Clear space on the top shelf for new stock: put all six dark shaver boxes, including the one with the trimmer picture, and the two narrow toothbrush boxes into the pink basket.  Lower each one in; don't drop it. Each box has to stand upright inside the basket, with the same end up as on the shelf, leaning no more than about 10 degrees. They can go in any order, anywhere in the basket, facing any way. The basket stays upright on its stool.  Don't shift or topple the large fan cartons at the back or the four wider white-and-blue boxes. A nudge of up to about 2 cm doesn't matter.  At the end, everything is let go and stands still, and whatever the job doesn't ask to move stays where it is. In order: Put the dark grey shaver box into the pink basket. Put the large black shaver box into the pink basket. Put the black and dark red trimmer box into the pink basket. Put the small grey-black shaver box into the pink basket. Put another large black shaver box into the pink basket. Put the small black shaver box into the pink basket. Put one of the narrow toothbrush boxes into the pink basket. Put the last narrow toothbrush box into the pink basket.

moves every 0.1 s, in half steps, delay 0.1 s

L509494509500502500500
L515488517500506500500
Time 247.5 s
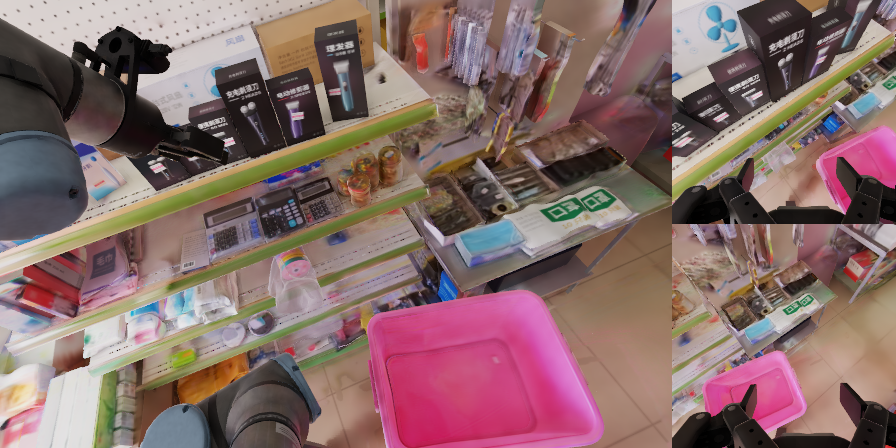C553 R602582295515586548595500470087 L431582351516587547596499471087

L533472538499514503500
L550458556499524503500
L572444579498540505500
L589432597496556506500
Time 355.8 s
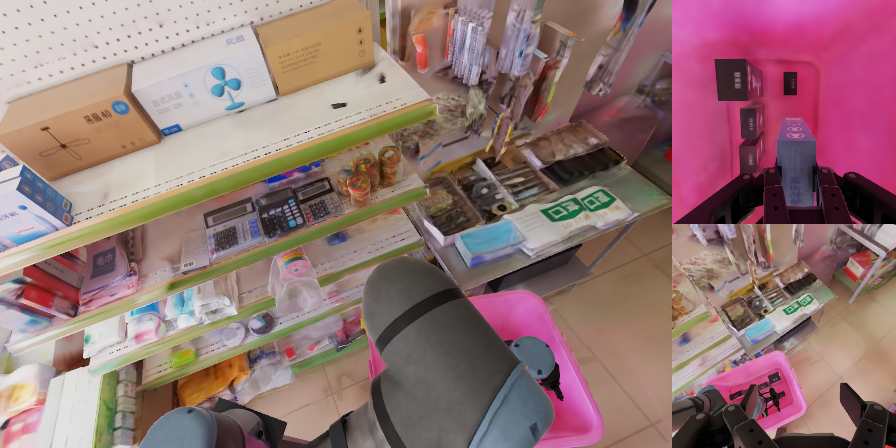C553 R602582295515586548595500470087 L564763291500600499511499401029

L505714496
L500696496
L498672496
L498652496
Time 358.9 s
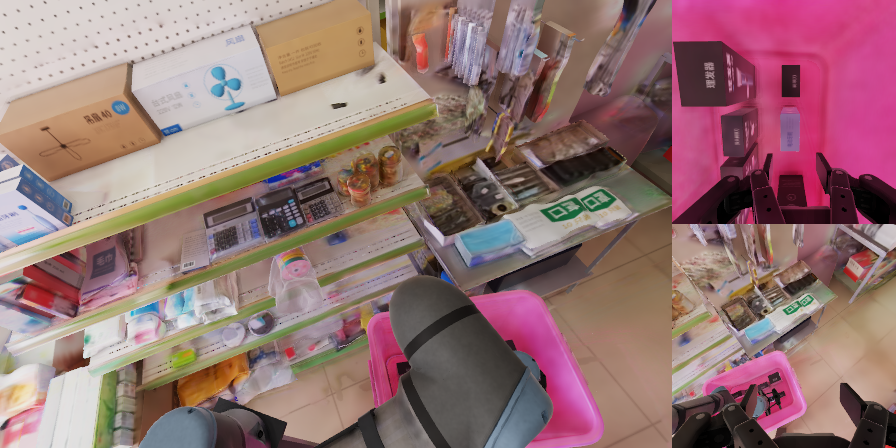C553 R602582295515586548595500470087 L562772291500600499511499401050

L425266515
L407274519502498499500
L393280521502494499500
L377288524502490499500
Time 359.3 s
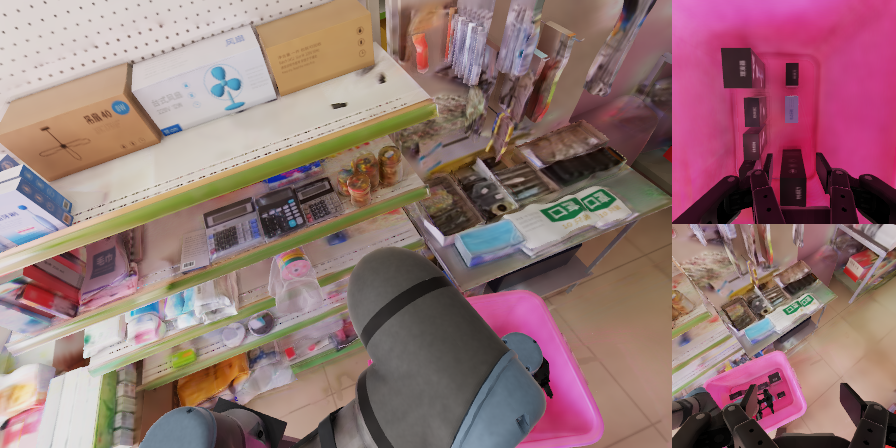C553 R602582295515586548595500470087 L553745293500600500512500401050

L364296526500486500500
L352306527500482500500
L342314530500480500500
L332324532500478500537
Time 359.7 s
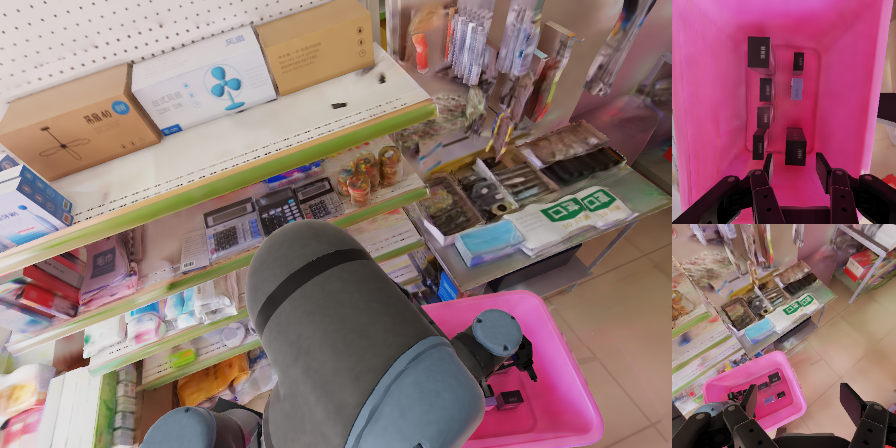C553 R602582295515586548595500470087 L537720296500600500518500402050

L324332534500476500537
L317340534500474500537
L313346534500472500537
L310350533500470500522
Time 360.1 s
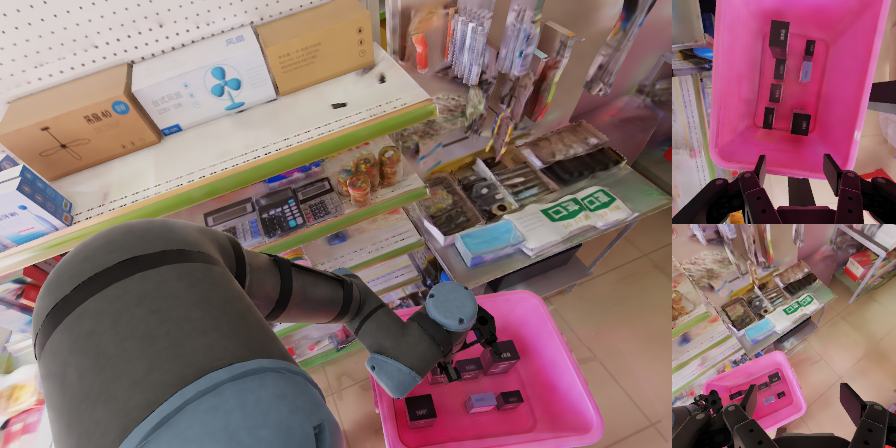C553 R602582295515586548595500470087 L516700301500600500528500404079

L309352531500470500508
L309352531500468500500
L309352531500466500500
L309352531500466500500
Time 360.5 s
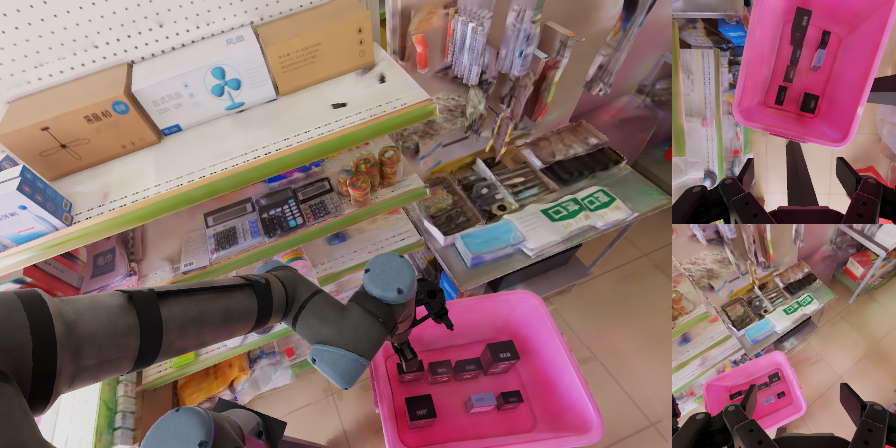C553 R602582295515586548595500470087 L493682306500600500540500408087

L309352531500464500500
L309352531500464500500
L309352531500462500500
L309352530500462500500
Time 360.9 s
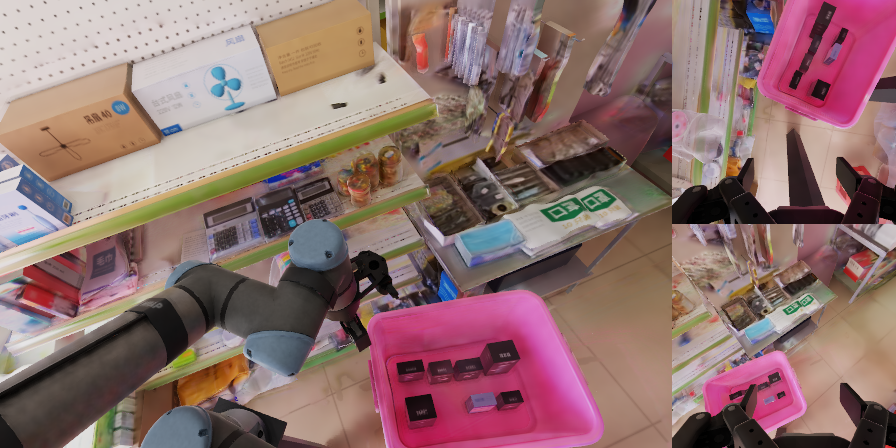C553 R602582295515586548595500470087 L470664310500600500553500415087

L309350531500462500500
L309350530500460500500
L309348530500460500500
L309348530500460500500
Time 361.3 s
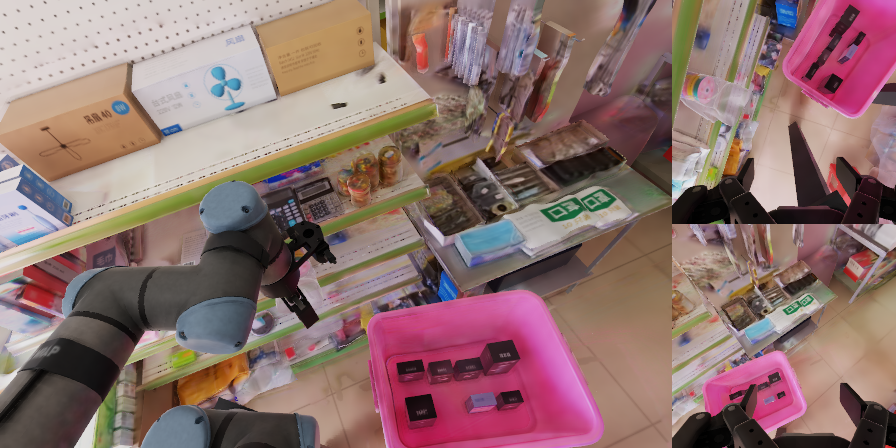C553 R602582295515586548595500470087 L448646315500600499566499425087

L309348530500460500500
L310348529500462500500
L311348531501462502500
L309346531501462502500
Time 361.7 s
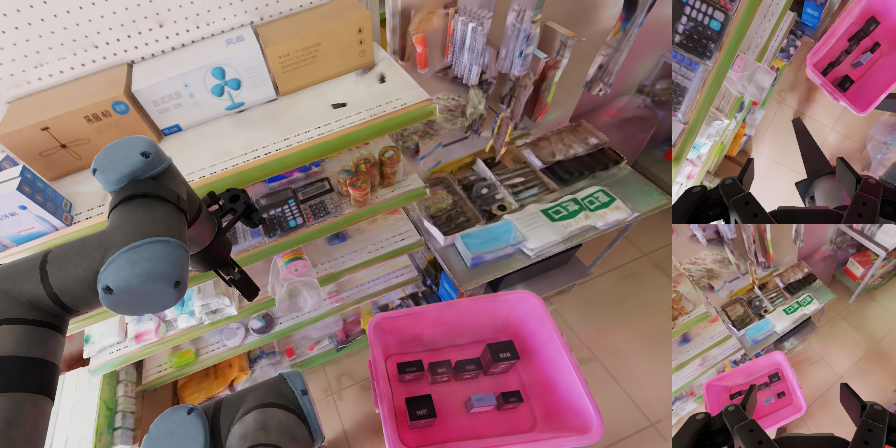C553 R602582295515586548595500470087 L425628319500600499578499437087

L309348531501462502500
L308348532500462500500
L308350532500462500500
L307352535500464500500
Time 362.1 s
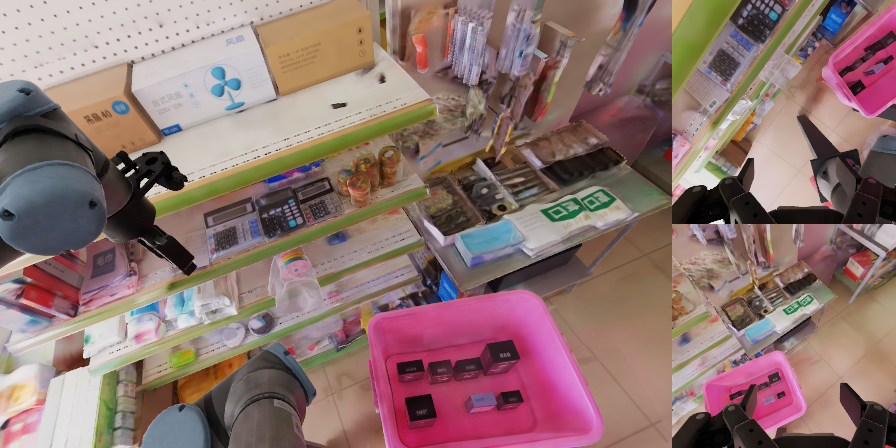C553 R602582295515586548595500470087 L402610324500600500587500450087

L305354540500464500500
L303360546500466500500
L301364551500468500500
L299372561500470500500
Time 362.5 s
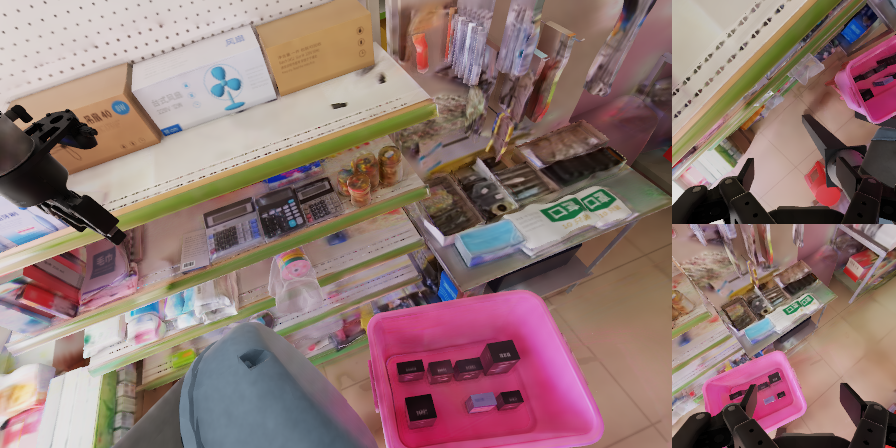C553 R602582295515586548595500470087 L379593329500600500593500464087

L298380568500470500500
L296392579500472500500
L297404590500472500500
L298426605500474500500
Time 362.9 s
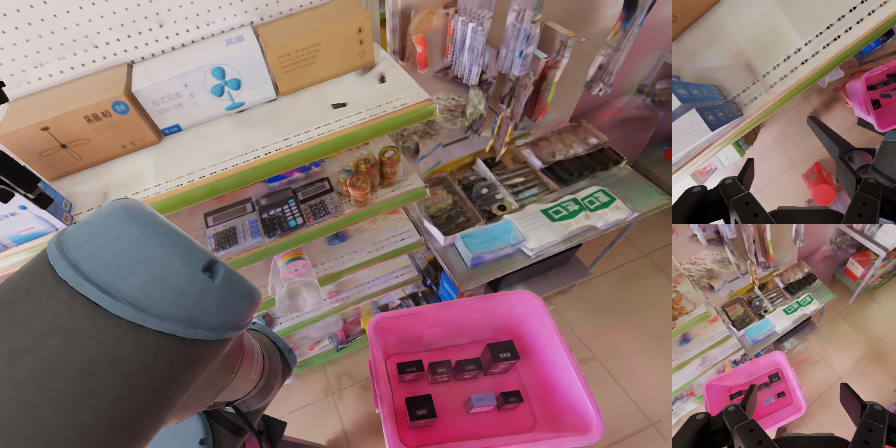C553 R602582295515586548595500470087 L354579338500600500597500475087

L300444620500476500500
L308470633500480500500
L318492644500482500500
L338512640500486500500
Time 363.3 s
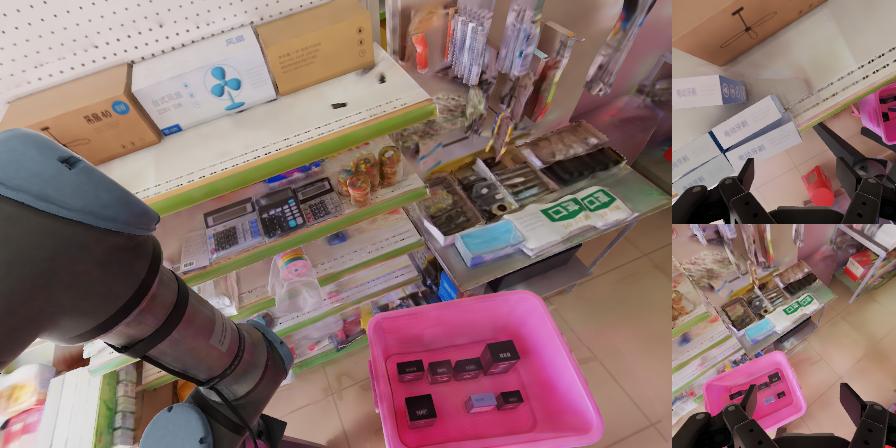C553 R602582295515586548595500470087 L330573352500600500599500485087

L355526634500490500500
L383536614500494500500
L403544596
L433544569
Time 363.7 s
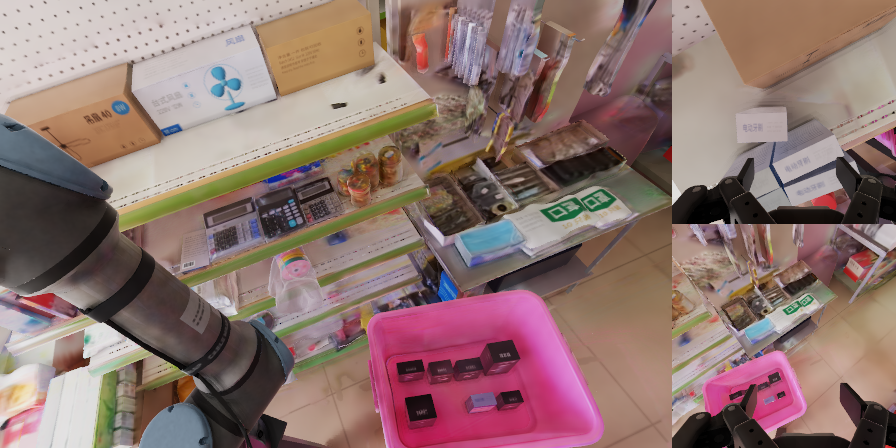C553 R602582295515586548595500470087 L313576368500600500599500489087

L455542545
L473530528
L487518515
L493510508
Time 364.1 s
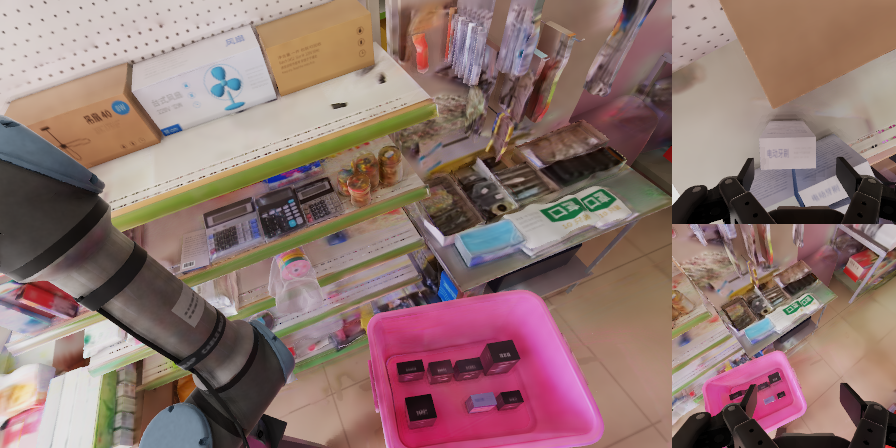C553 R602582295515586548595500470087 L308581373500600500599500489087

L497504504
hold
hold
hold
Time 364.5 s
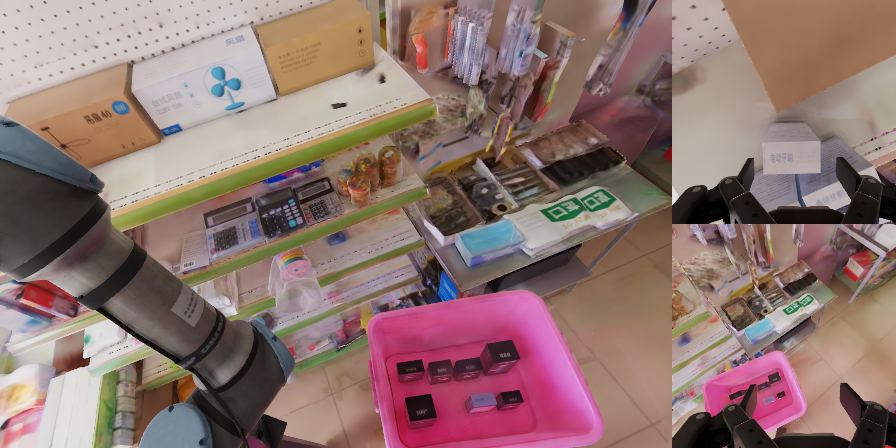C553 R602582295515586548595500470087 L308582374500600500599500489087

hold
L500508500
L498516501
L497532499500496500500
L497544499
L499550498
L499552498
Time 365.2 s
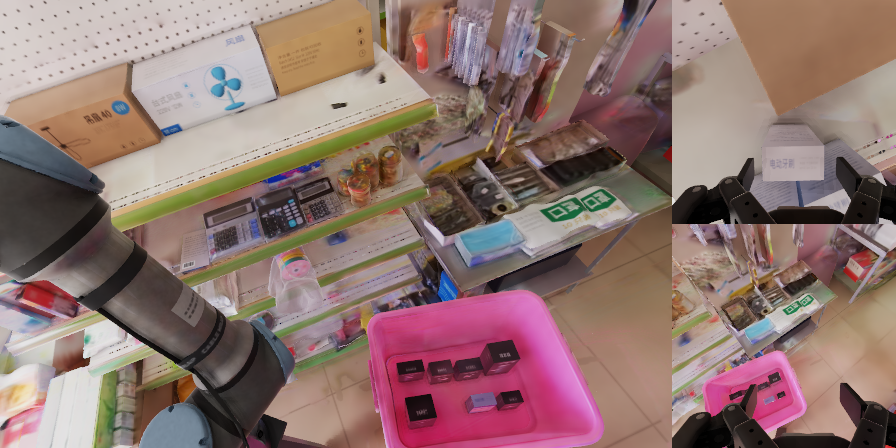C553 R602582295515586548595500470087 L307586374501600499599499490087

L499544498
L499536498
L499522498501498502460
L499512498501498502460
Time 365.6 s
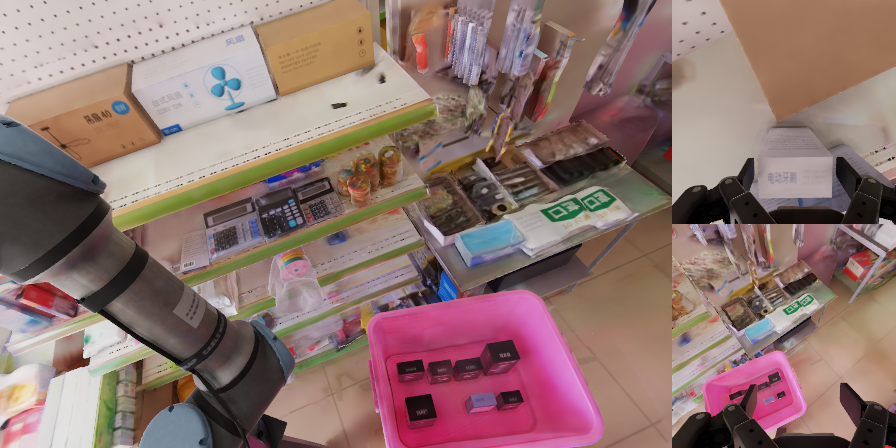C553 R602582295515586548595500470087 L307592374501600499600499490087

L499506498501500502460
hold
L501498497500500500460
L501500497500500500460
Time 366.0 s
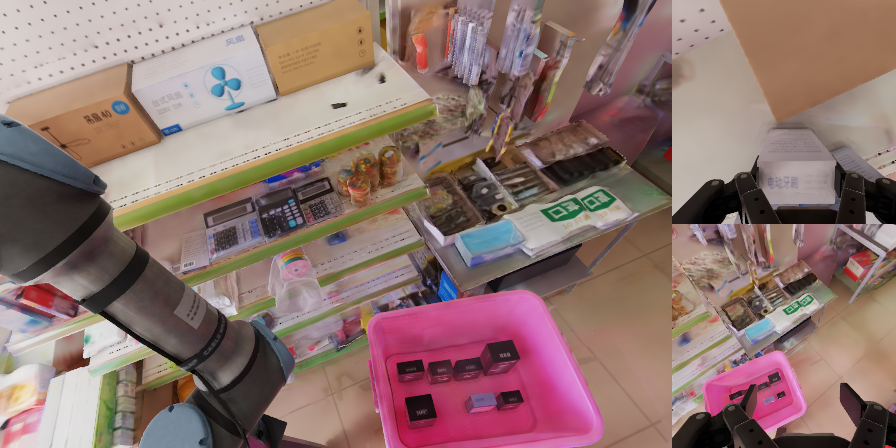C553 R602582295515586548595500470087 L307592374500600500600500491069

L501500497500500500460
L501500497500500500460
hold
hold
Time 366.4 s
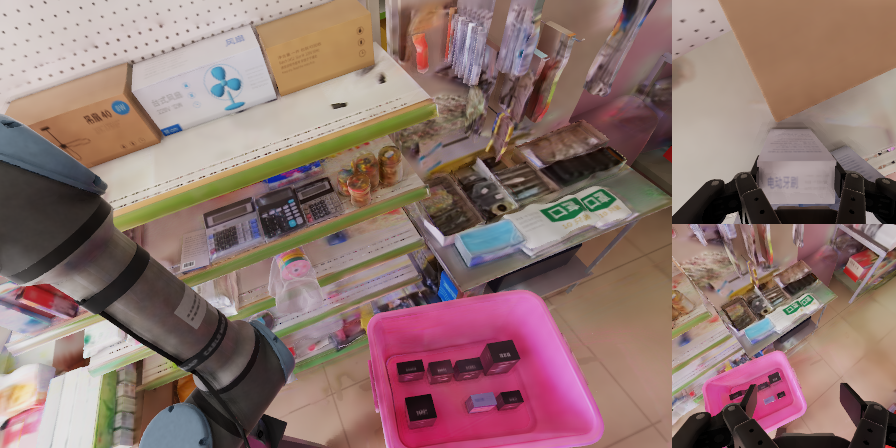C553 R602582295515586548595500470087 L307592374500600500600500491069

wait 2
L500490500
L500482500
L500462500
L498444501
L498440501
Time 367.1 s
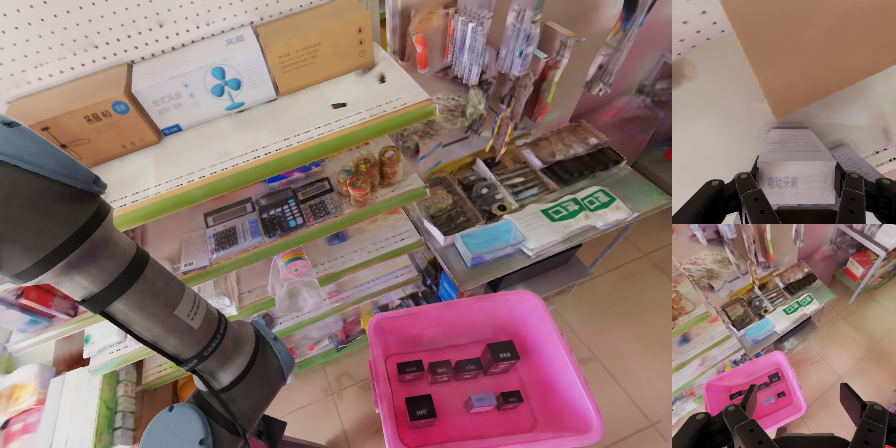C553 R602582295515586548595500470087 L308589373500600500600500491069

L498442501
L500458500
L500472500
L500484500
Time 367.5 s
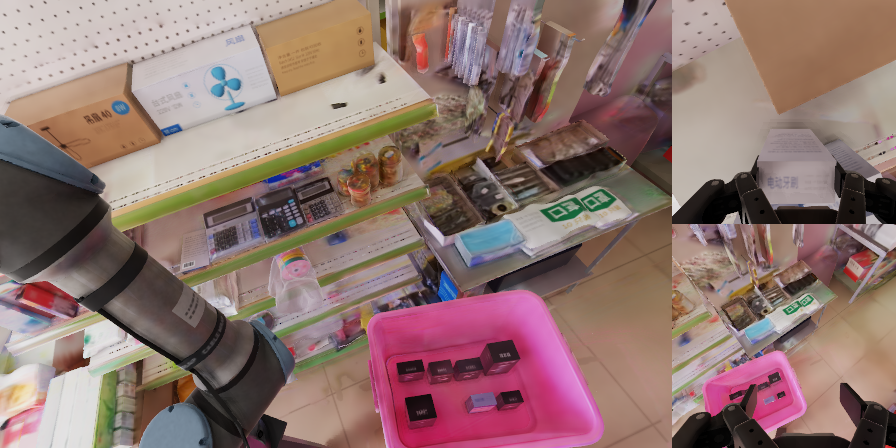C553 R602582295515586548595500470087 L307583374500600500600500491069

L500492500
hold
hold
hold
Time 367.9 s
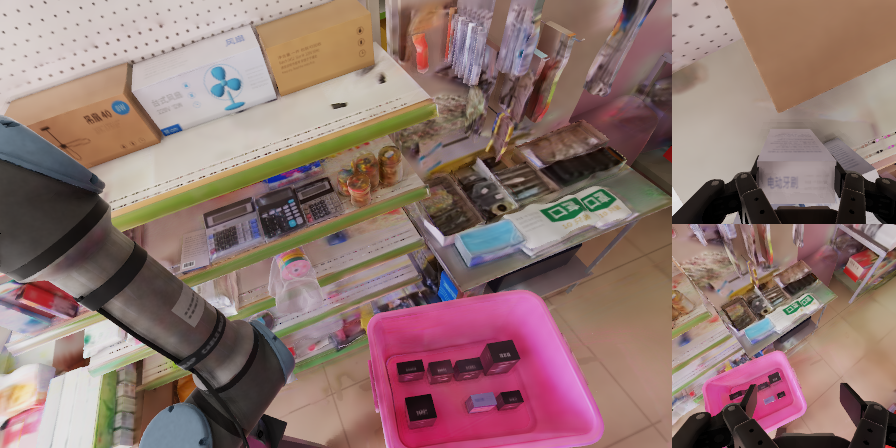C553 R602582295515586548595500470087 L308582374500600500600500491069

hold
hold
L511500506
L525500511
L557500522
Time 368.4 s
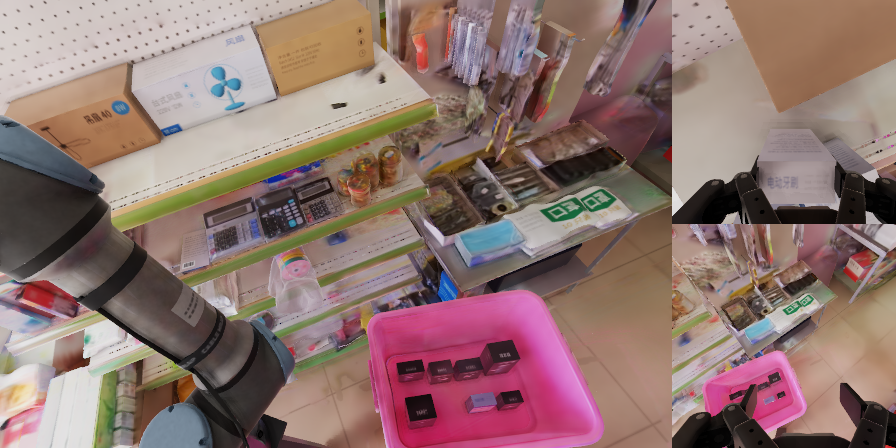C553 R602582295515586548595500470087 L308582374500600500600500491069

L586500533
L627498549
L659498563
L701498548
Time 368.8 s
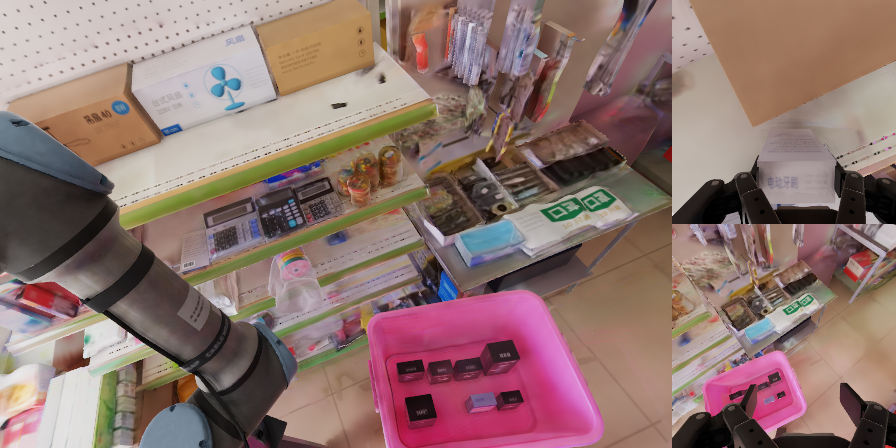C553 R602582295515586548595500470087 L319582378500600500600500491069

L734498528
L749498475
L755500427
L745500377500504500490
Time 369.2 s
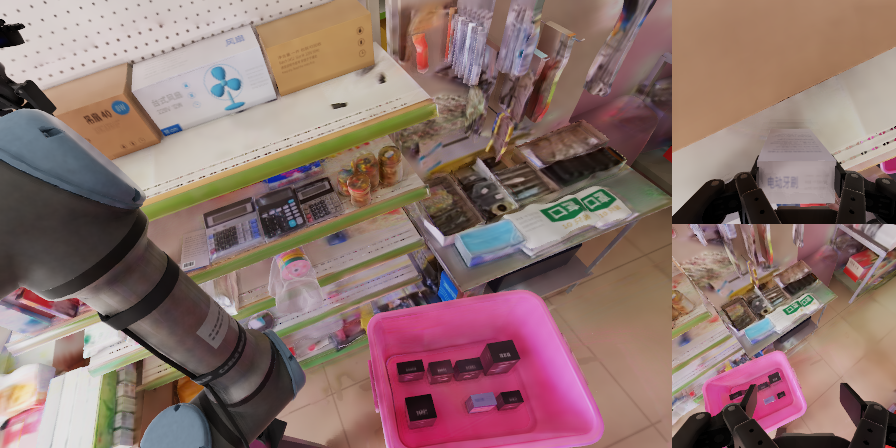C553 R602582295515586548595500470087 L346582380500600500600500491069

L733502341500506500490
L722504317500514500490
L716508305500520500490
L716530309500528500490
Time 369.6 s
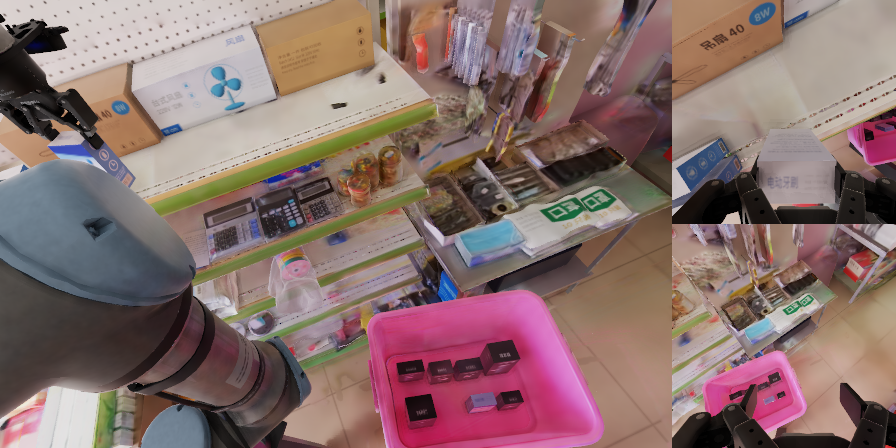C553 R602582295515586548595500470087 L374582361500600500599500487069

L719552316500534500490
L719586336500540500490
L720614351500544500490
L716640373502550499490
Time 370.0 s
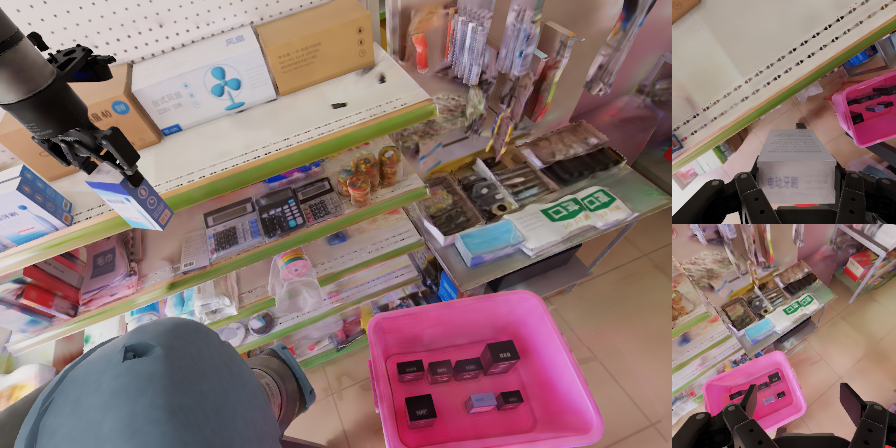C553 R602582295515586548595500470087 L401588340500600499596500473069

L714660387502552499490
L712674401502556499490
L709686414500558500490
L707692419500560500490
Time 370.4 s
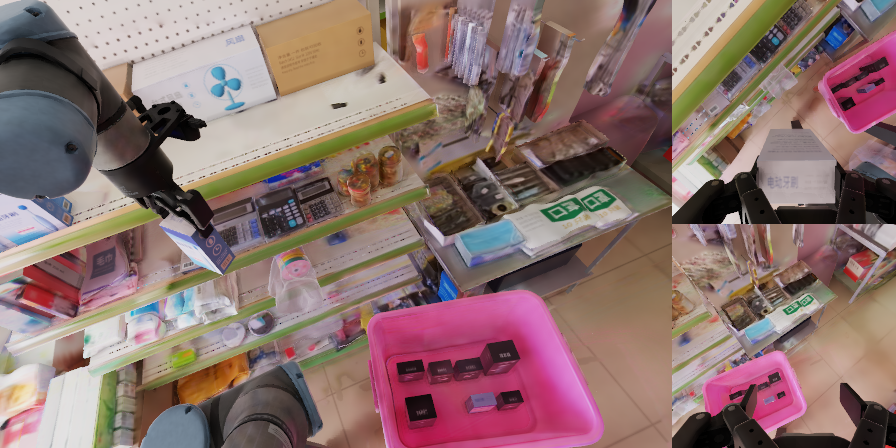C553 R602582295515586548595500470087 L427607328500600500588500453069

L705696424500560500490
L703698425500562500490
L704698427500562500490
L704700427500562500490
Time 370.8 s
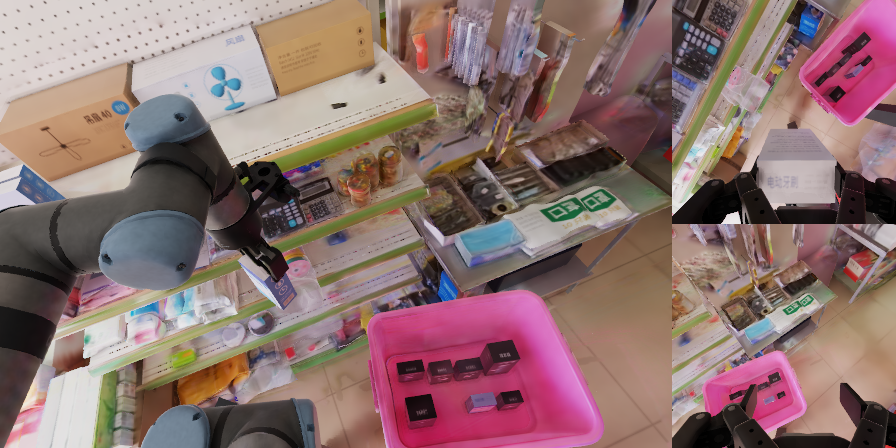C553 R602582295515586548595500470087 L451630320500600500573500432069

L703700425500562500490
L705700424502560499490
L704700422502560499490
L704702422502558499490
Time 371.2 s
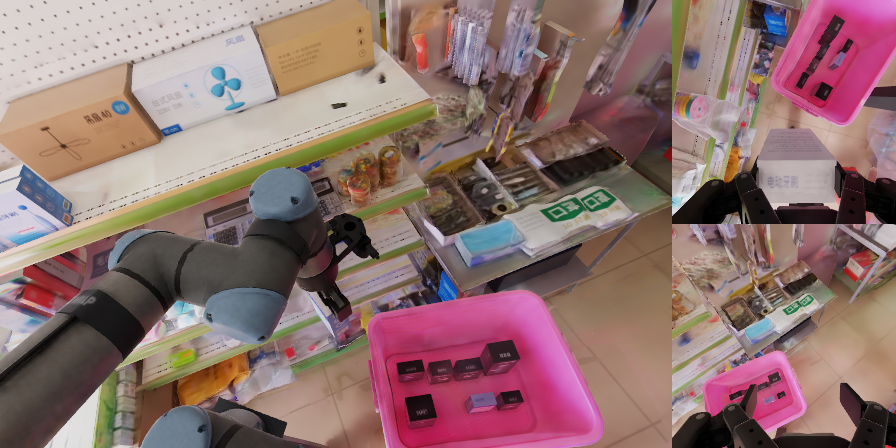C553 R602582295515586548595500470087 L476654312500600500554500416069

L703702423500556500490
L699706425500552500490
L693712426500550500490
L684720430500544500490
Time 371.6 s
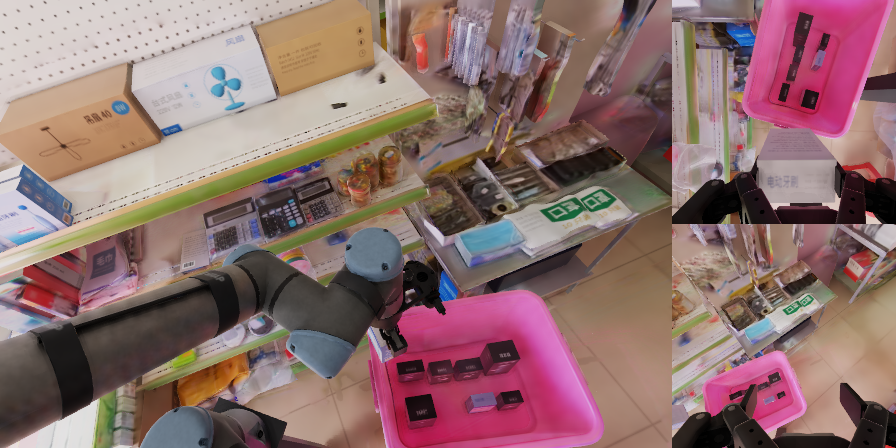C553 R602582295515586548595500470087 L500678304500600500533500406069

L676728433500542500490
L661738438500536500490
L650748443500530500490
L631758450500522500490
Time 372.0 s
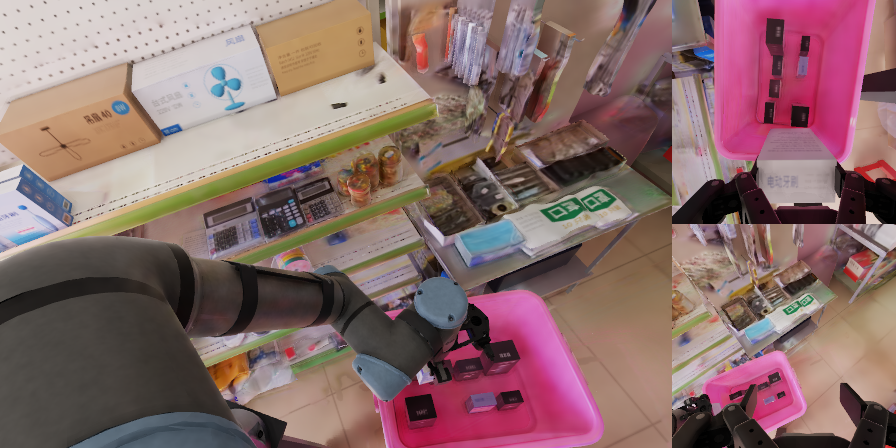C553 R602582295515586548595500470087 L521705297500600500517500401069

L618766454500514500490
L597774462502508499490
L580780467
L556778474
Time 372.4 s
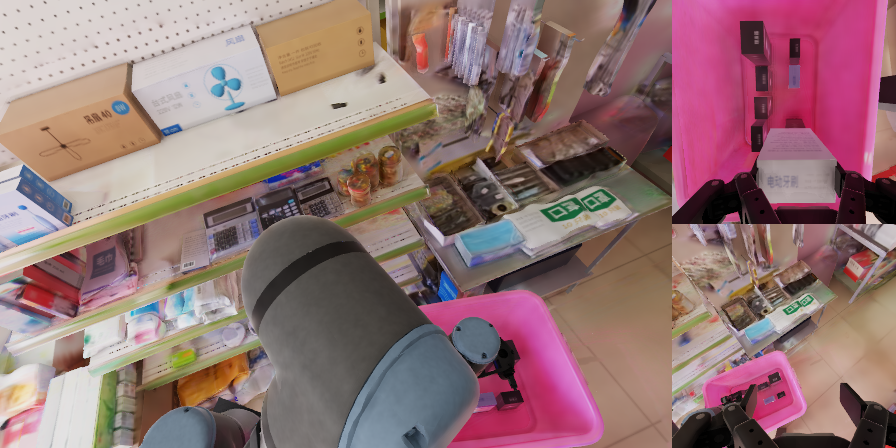C553 R602582295515586548595500470087 L536737292500600500511500401069

L539774480
L522758485
L511744490
L504722494
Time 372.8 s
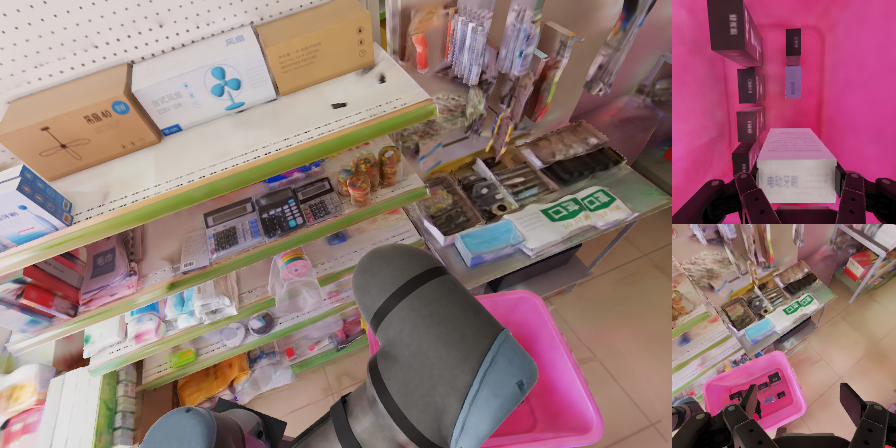C553 R602582295515586548595500470087 L540769290500600500510500401069

L500702496
L498676496
L498656496
L498630496
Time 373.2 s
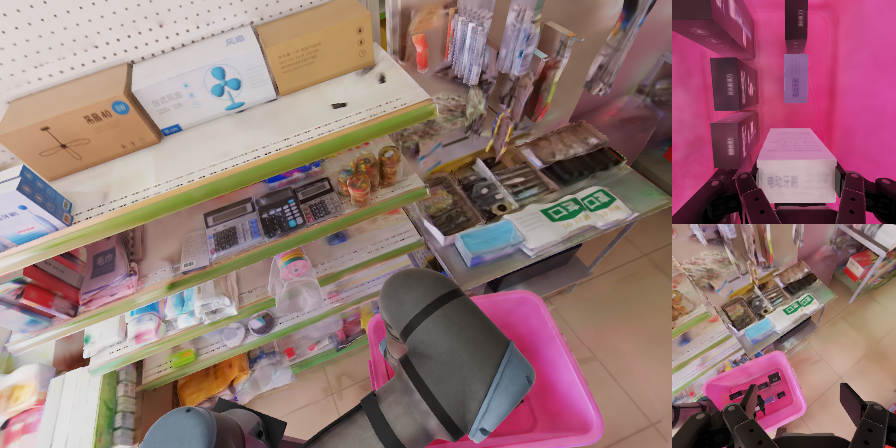C553 R602582295515586548595500470087 L541793290500600500510500401069

L498610496
L499582498
L499562498
L499542498
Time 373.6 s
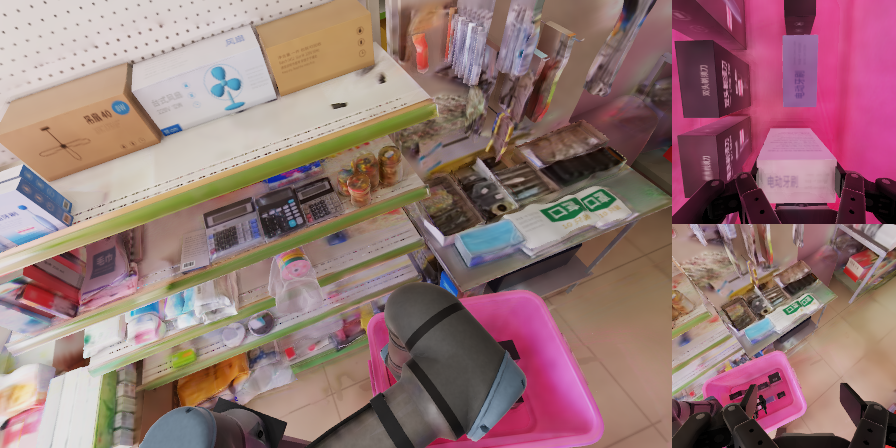C553 R602582295515586548595500470087 L540805290500600500510500401069

L499528498
L500518500
L500512500
L500508500500500500518
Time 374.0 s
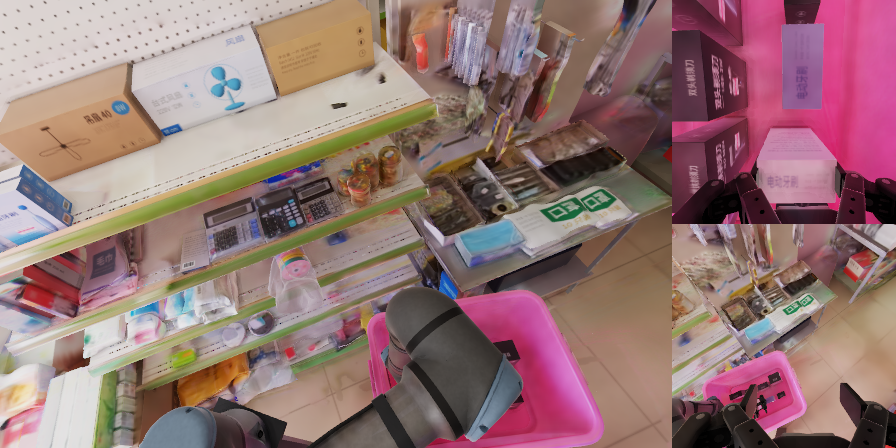C553 R602582295515586548595500470087 L540809290500600500510500401069

L500506500500500500518
L500504500500500500518
L499502498500500500518
L499500498500500500514
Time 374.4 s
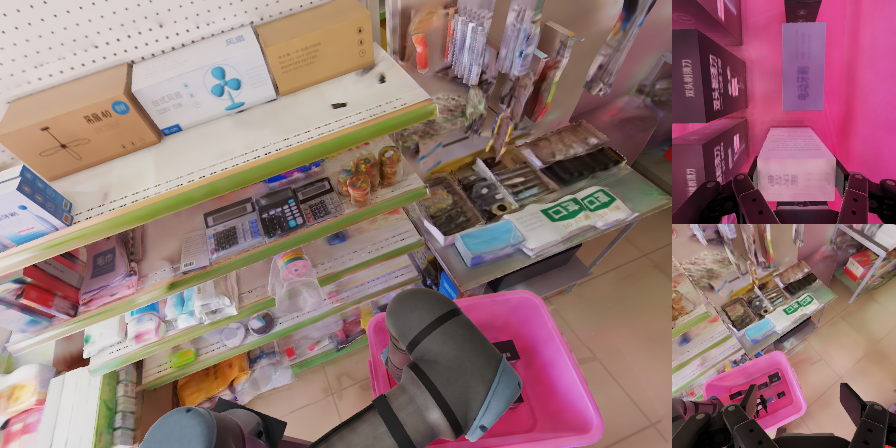C553 R602582295515586548595500470087 L541809290500600500510500401087

hold
hold
hold
hold
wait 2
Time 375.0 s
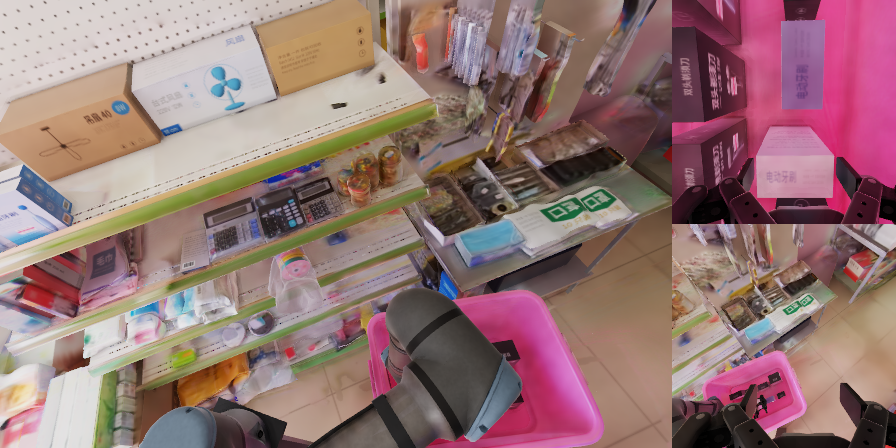C553 R602582295515586548595500470087 L540809290500600500510500401087

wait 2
L501486502
L501472502
L501442502
L501414502
L501374502
L500342500
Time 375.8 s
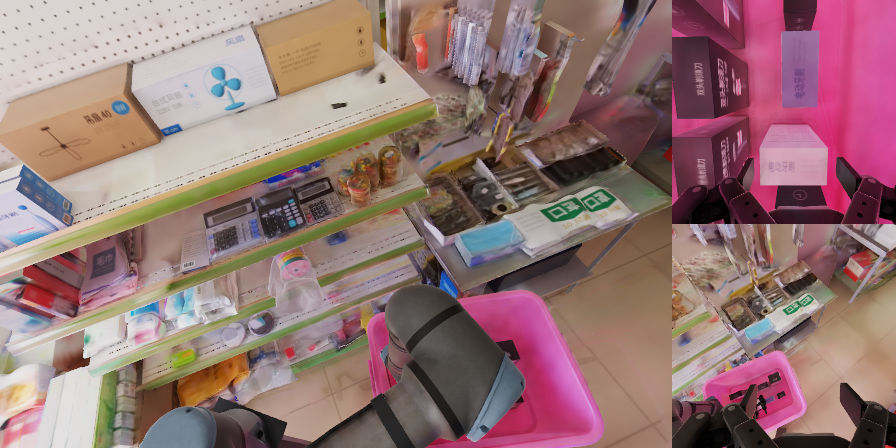C553 R602582295515586548595500470087 L540802290500600500510500401087

L500312500
L498292501
L497280499
L497272499
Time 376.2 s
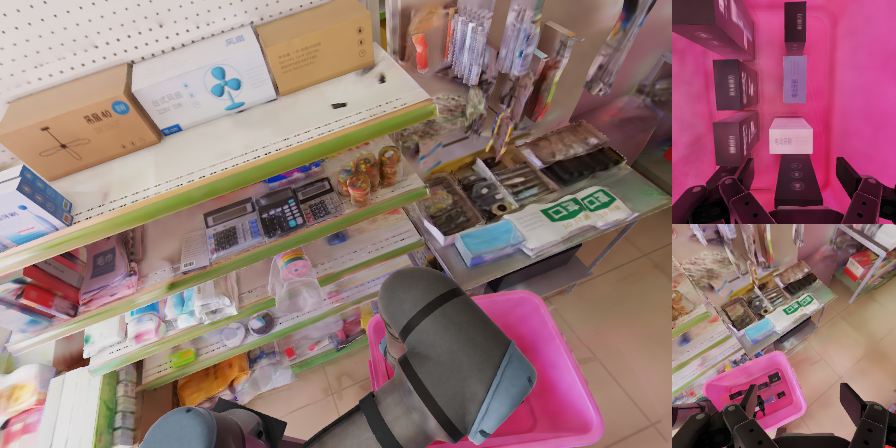C553 R602582295515586548595500470087 L541779290500600500510500401087

L497270499
L496268500
L496274500
L495282498
